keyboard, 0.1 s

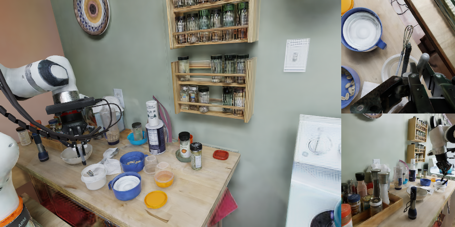R -349 357 628, 17 93 -34, -90 1 -43, 11. Camera 516, -3 35 94, 100 8 0

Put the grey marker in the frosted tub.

> d1 s2 x11
